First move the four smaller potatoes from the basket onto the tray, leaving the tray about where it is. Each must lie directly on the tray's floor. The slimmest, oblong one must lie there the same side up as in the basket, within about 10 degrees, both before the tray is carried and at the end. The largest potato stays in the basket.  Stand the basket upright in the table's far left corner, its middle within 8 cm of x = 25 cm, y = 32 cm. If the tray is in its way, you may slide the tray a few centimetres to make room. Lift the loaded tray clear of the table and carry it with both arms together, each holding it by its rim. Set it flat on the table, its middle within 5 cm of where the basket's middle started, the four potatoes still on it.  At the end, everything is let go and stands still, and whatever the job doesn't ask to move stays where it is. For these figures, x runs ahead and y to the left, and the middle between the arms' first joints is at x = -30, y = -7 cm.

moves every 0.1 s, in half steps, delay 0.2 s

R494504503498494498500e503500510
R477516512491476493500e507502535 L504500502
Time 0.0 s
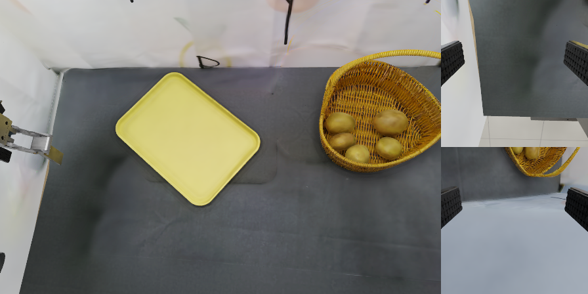C571 R595593274500595530509470595092e573476180 L401650296498600498600502493091e380618253

R460534524483454485500e516504569 L504500502
R443548533476436482500e523512600
R430556542472422482500e529522620
R422562553472416484500e532538634
R419564561477418488500e532552636
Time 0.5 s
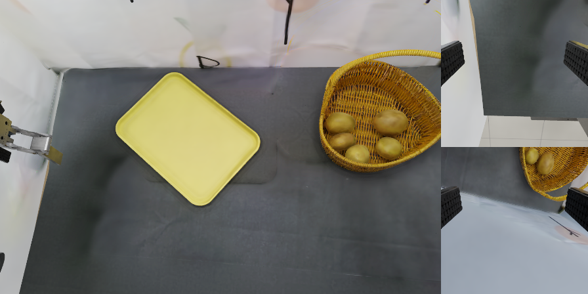C571 R587601280502599517470484594092e577478195 L401650296498600498600502493091e380618253

R420564567483422491500e532564630
R428560571488430495500e529572620
R440554568490444499500e525576604
R453548556494458501500e520572585
R466538543496470502500e515556559
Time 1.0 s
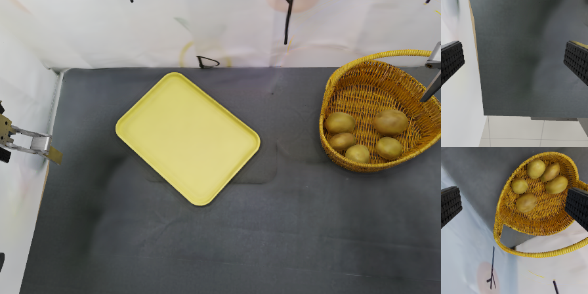C571 R568616297505600503415503552092e585491226 L401650296498600498600502493091e380618253

R478522526498482502500e507536535
R489508509498494500500e501516514
R494500503
R494500501
R494502501
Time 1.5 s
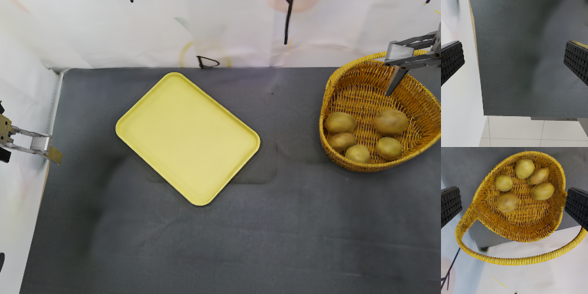C571 R563622305504600500406504535092e588502238 L401650296498600498600502493091e380618253

R494500501
R494500501
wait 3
R498508502502496502500e504500502
R499532508502490504500e507508507
R499564514505482506500e510518517
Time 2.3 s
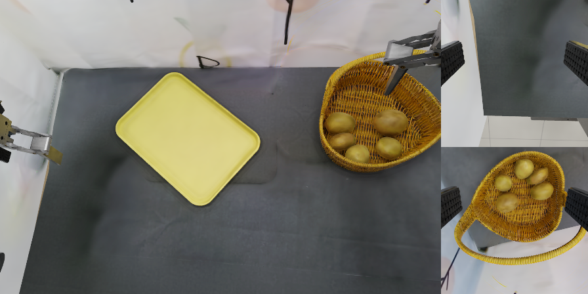C571 R562623305504600501406503535092e588503239 L401650296498600498600502493091e380618253

R499590516507474507500e514526523
R501606512509468509500e518532526
R498616504509466511500e521536528
R496618496509464511500e521540528
R495610486509464511500e520540526
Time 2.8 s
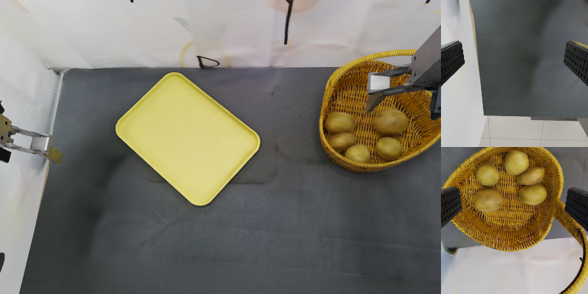C571 R561643308496600507401495512092e591508243 L401650296498600498600502493091e380618253

R494598478509468511500e520538522
R492580477509474509500e516532519
R494558478507480507500e511526513
R497534486505488506500e507516507
R500514496e504506504
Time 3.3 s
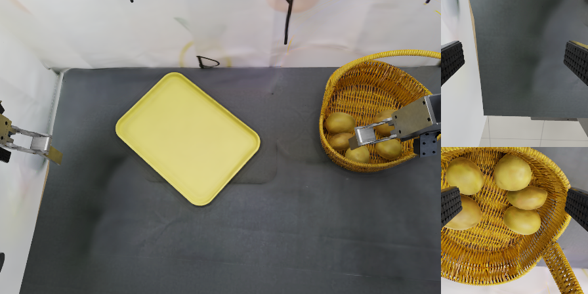C571 R559668304484598512403486481092e596517249 L401650296498600498600502493091e380618253

hold
hold
hold
hold
R496506502493510495470
R493510507487520489470
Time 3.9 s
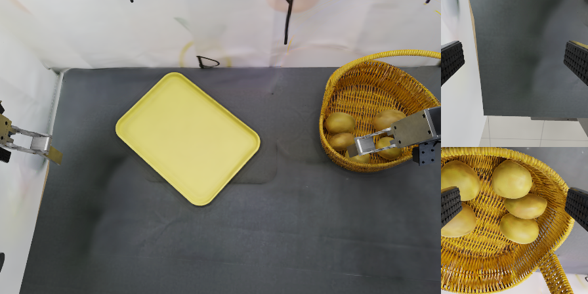C571 R559671303481597513404485478092e596520251 L401650296498600498600502493091e380618253

R496516504485520487479
R494522501487518489500
R496526498491512493500
R498528498496506496500
R498528500e511530511
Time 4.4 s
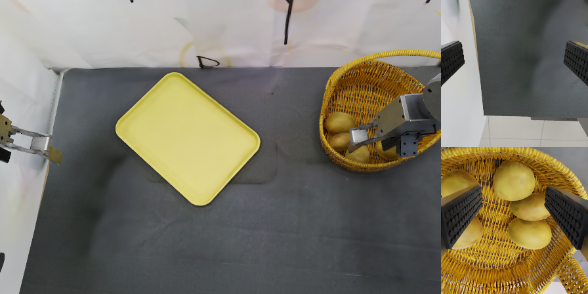C571 R558675304491599505401491494060e588525254 L401650296498600498600502493091e380618253

R498530500e517530511
R498530500
R498528500
R498528500
R498530500
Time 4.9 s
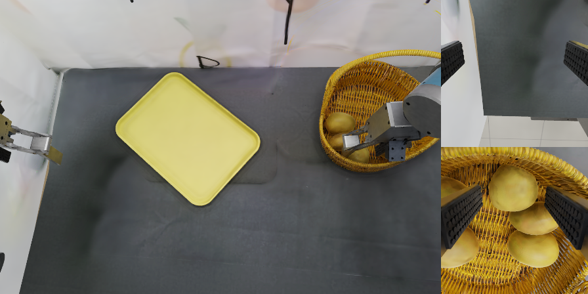C571 R557682304492600504400492497060e588532256 L401650296498600498600502493091e380618253

R498524500
R498518500e515522507
R498512498e518518504
R500506500
R500502500500498500460
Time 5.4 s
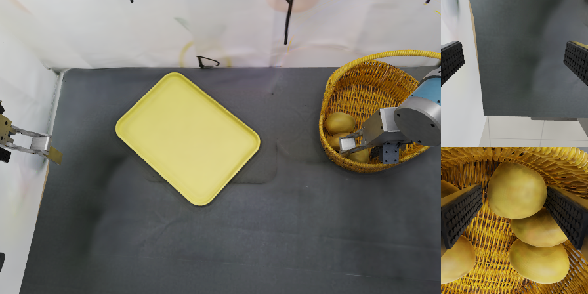C571 R557688305493600504400493496060e588537258 L401650296498600498600502493091e380618253

R500500500500500500460
R500500500500500500460
R500502500500500500460
R500500500500500500460
R500474500
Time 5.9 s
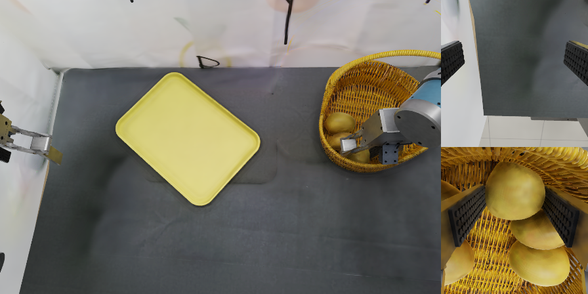C571 R557688305492600504400493496053e589537258 L401650296498600498600502493091e380618253

R498452500
R481428512502498498490
R466416521502496496490
R448420529505492493490e471468487
R436428530507488489490e461480489
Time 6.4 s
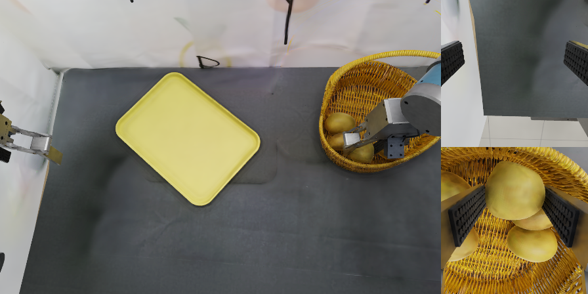C571 R556678306494600504400494496053e588531256 L401650296498600498600502493091e380618253

R442442521505488491490
R453454514505490491490
R474476506504494496490
R492494501e500500500
hold
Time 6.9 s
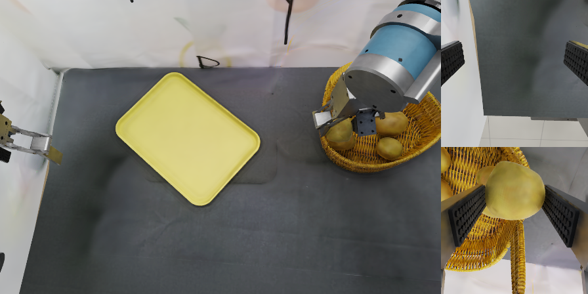C571 R541662311500600508401501487053e580526253 L401650296498600498600502493091e380618253

hold
hold
hold
R492502501500498500490e498506502
R468512501500492502490e495522509
R438524502500486504490e489542515
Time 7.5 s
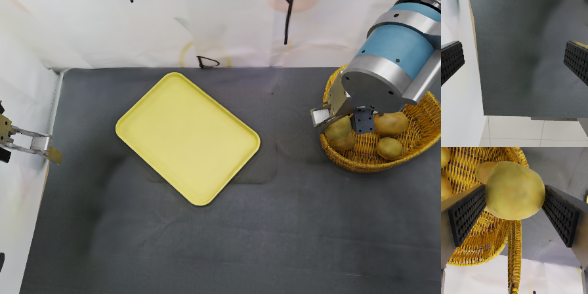C571 R541662312500600509401501486053e579527254 L401650296498600498600502493091e380618253

R410532502503482506490e484560520
R390536502505480508490e480574520
R380538503505480510490e476586518
R378536503505484512490e473594512
R384536504505488512490e472598506
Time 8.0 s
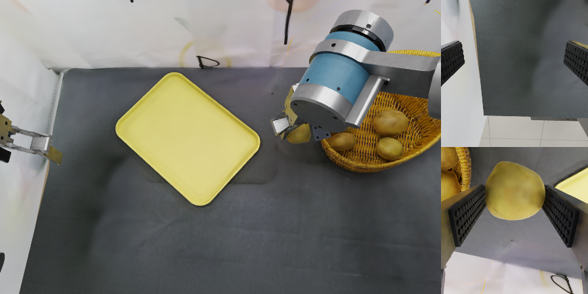C571 R520669313494599511404497472053e576540257 L401650296498600498600502493091e380618253

R396534505505492512490e470598501
R414534504503498510490e471592495
R434534504503504508490e471584489
R454534502501506506490e475574486
R472532501500506504490e479560486
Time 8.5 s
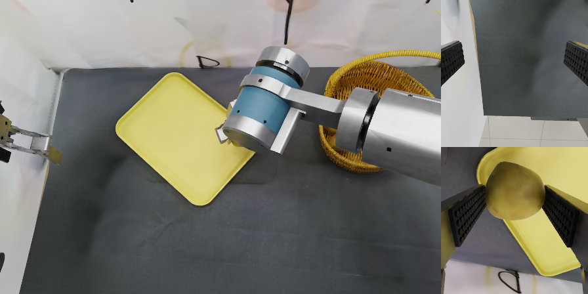C571 R493677315483597515407489465053e569563258 L401650296498600498600502493091e380618253

R484526497498506502490e483544487
R492516497e487526491
R498506498e494510497
hold
hold
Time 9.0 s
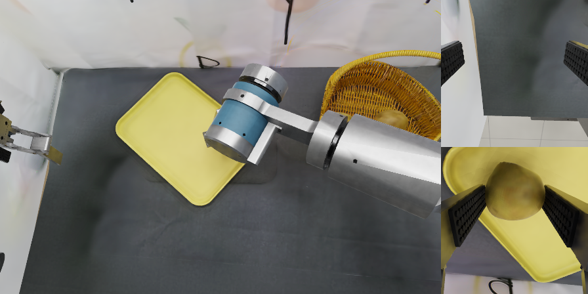C571 R488683315481597516406487469053e564576255 L401650296498600498600502493091e380618253

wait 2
R500512500
R500522502
R500526500
R498524498
R498518498
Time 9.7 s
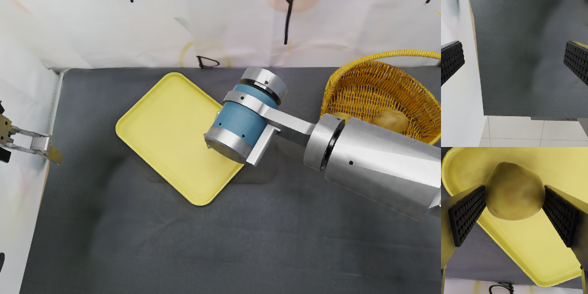C571 R488686315481597516406487469053e564578255 L401650296498600498600502493091e380618253

R500510500e497520494
R500504500500500500514e500516496
R500502498500502500514
R500500500500500500513
R500500500500500500505
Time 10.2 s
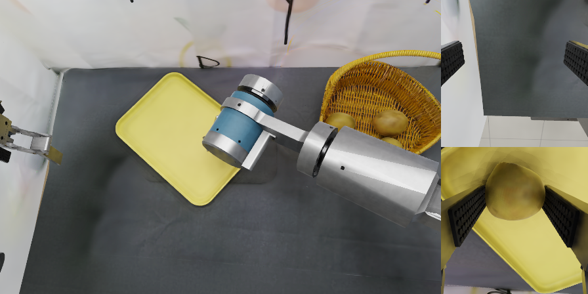C571 R487689315481597516406487469057e562581253 L401650296498600498600502493091e380618253

hold
hold
hold
R506478497
R514456495
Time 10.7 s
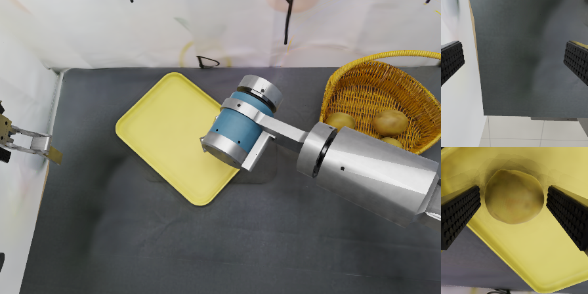C571 R487689314481597516406487469064e563580254 L401650296498600498600502493091e380618253

R528432499500498500500
R536418501
R547412506498494500505
R551412507496490500505e561464513
R555414513496488502500e557468509
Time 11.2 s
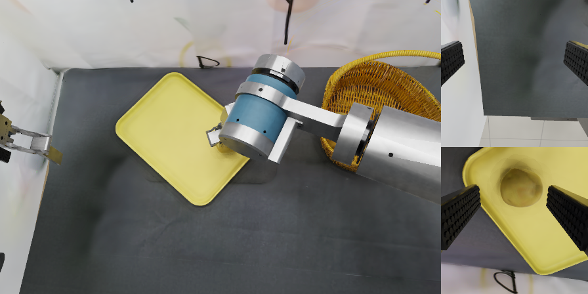C571 R493675313481597515407487467064e573573258 L401650296498600498600502493091e380618253

R556416515494486505500
R554416517492484505500
R550416518492482503500
R540428517492484503500
R527442514494488503500
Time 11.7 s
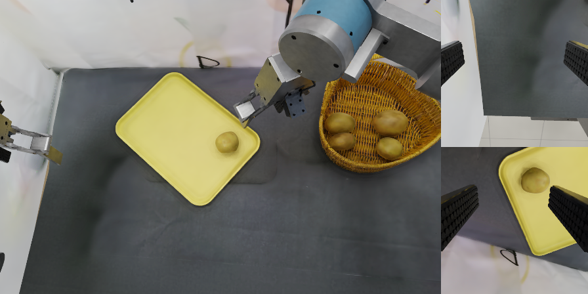C571 R506653316477597506413482454067e585563260 L401650296498600498600502493091e380618253

R514470505496494502500
R504490502
hold
hold
hold
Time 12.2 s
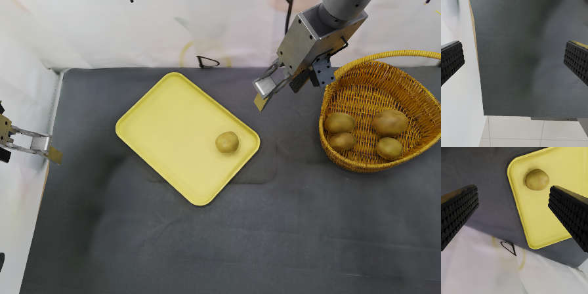C571 R512643319475597501417479449067e586558260 L401650296498600498600502493091e380618253

hold
R498502498e502498500
R490504495502494502500e504494500
R481508490504488504500e508488499
R476514482505484506500e510482499
R474520476505480506500e510476499
R477524470503478508500e510468497
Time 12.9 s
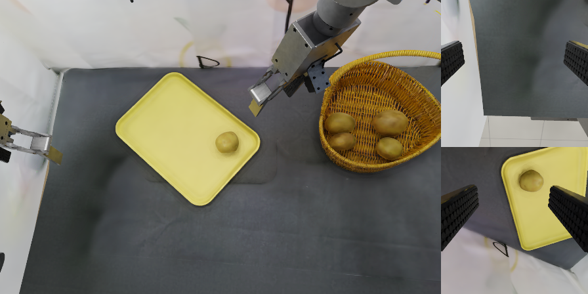C571 R509644317473596501420478444067e587556260 L401650296498600498600502493091e380618253

R483530465503480508500e514464497
R495536464503482508500e516460495
R509542463501484508500e518456494
R527544467501492506500e515452493
R544544478e515450491
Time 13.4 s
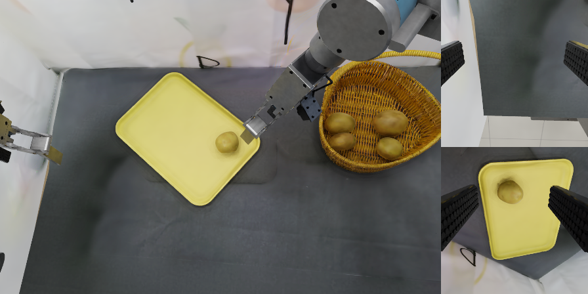C571 R504652308466594498435475429067e590547259 L401650296498600498600502493091e380618253

R561542490502504504500e515448489
R577538503504510504500e515446487
R594532518506514499500e513448485
R605524531508518497500e511452485
R610516538510522497500e511454483
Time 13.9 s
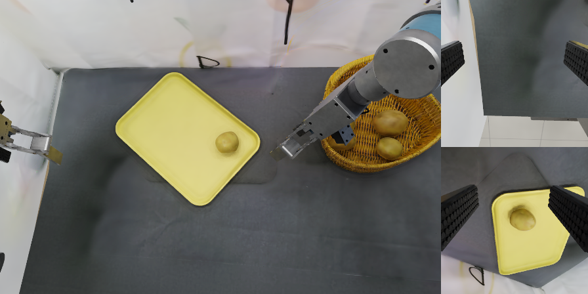C571 R519664304463593500434474429067e594534256 L401650296498600498600502493091e380618253

R612508542512522495500e509458483
R608500543512522495500e507462485
R594496538512518495500e505470486
R571496528510514495500e503478490
R542496516506508497500e501488494
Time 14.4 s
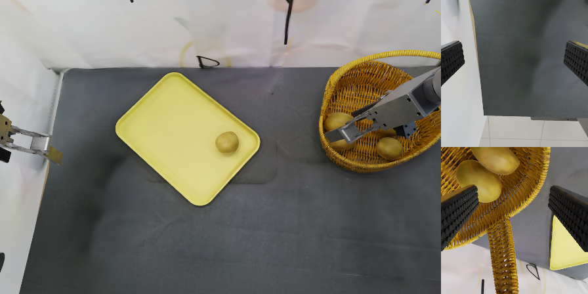C571 R548667314468593515422483440067e596524252 L401650296498600498600502493091e380618253

R517498507e500496498
R504500502
hold
hold
hold
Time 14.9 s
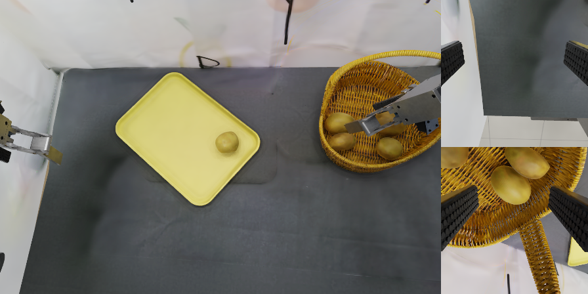C571 R555666317470593520419486444067e596521251 L401650296498600498600502493091e380618253

R499510506500512500505
R497520510500520500505
R495524509500512498500
R495526509
R495526507
R492526505
R492528505
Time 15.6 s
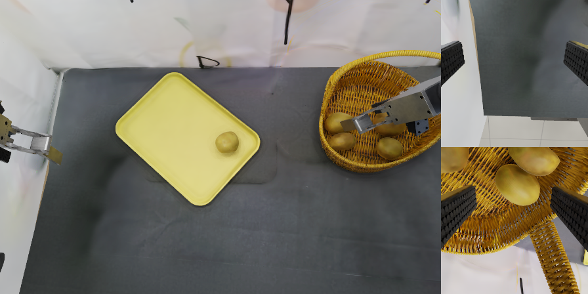C571 R555671319473593523413487452070e592524253 L401650296498600498600502493091e380618253

R493528507
R493528507
R493528507e505528510
R490528505e505528510
R490526505
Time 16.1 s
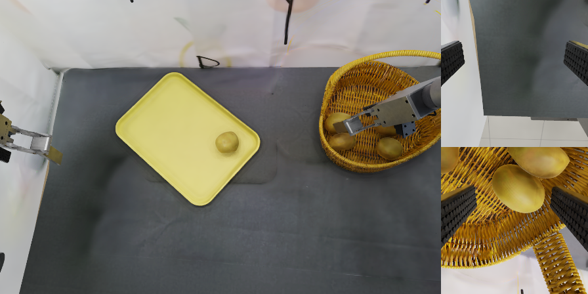C571 R553678321473594523413487452070e590530256 L401650296498600498600502493091e380618253

R492526505
R492528505
R492524505
R494522505
R496514502
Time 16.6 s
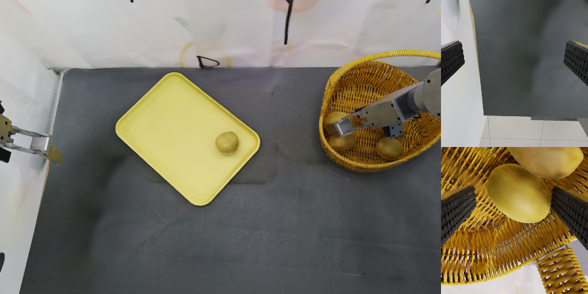C571 R550685323473593523413487452071e590536258 L401650296498600498600502493091e380618253

R498506500
R500502500500500500460
R500502500500500500460
R500500500500500500460
R500500500500500500460
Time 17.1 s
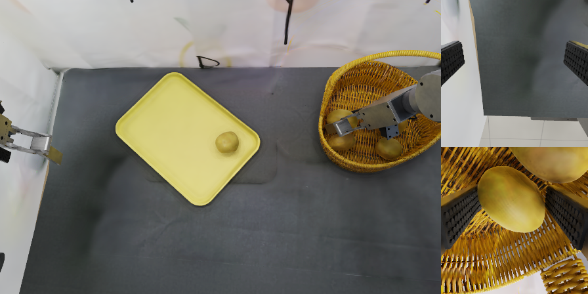C571 R550687324473593523413487452060e589539259 L401650296498600498600502493091e380618253

R500500500500500500460
R500500500500500500460
R505476493
R511450489
R507422487
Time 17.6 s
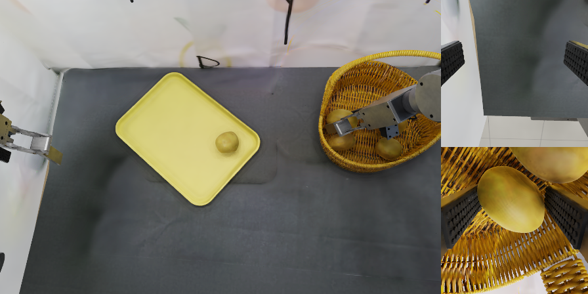C571 R550687323473593523413487452059e589537258 L401650296498600498600502493091e380618253

R501404484502498498490
R482400480501496492490
R466402475501496488490
R461424471503494486490
R467444469503494486490e448446460
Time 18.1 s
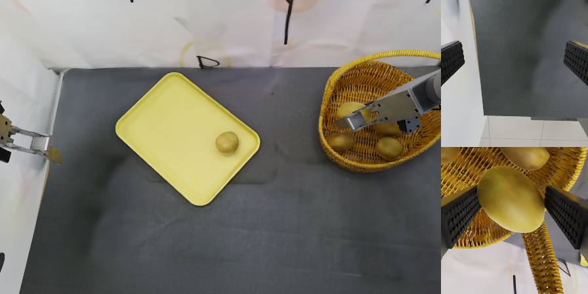C571 R550666318476594523414490451059e587520251 L401650296498600498600502493091e380618253

R478472480501496492490e480474480
R494488499
hold
hold
hold
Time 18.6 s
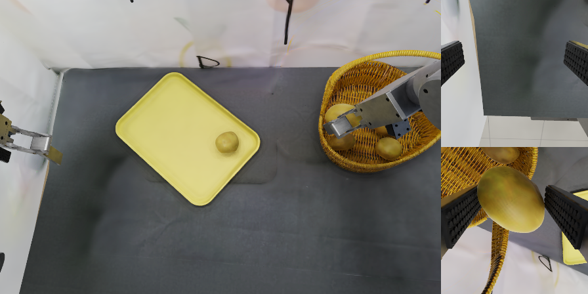C571 R543656313482596523415497447059e577510244 L401650296498600498600502493091e380618253

R494504499e502504504
R480510496498494502490e503512508
R457518494498488502490e499522514
R437526488496488502490e496532520
R418532483496482504490e494542525
R402534483496480504490e495552529
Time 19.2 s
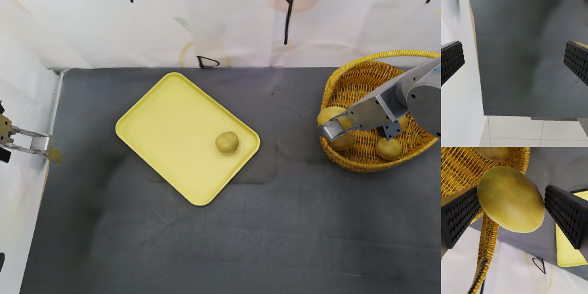C571 R538659312481596521417496444059e577513246 L401650296498600498600502493091e380618253

R390536482497480506490e493560531
R382534482499478508490e491568529
R376530485501482510490e491574529
R375526491503484510490e488580525
R377520499505488510490e486586521
